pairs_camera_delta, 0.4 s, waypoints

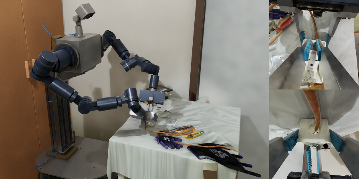R 93 203 1889, 32 37 87, -90 -15 40, 61. L 95 168 1878, -15 98 -14, -95 -10 30, 14. Camera 871, 0 -94 -34

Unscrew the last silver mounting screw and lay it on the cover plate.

R: grip=-8 | L: position x=-2 y=+1 z=-1 rotation rx=+0.1 ry=+0.1 rz=+0.1 grip=-7
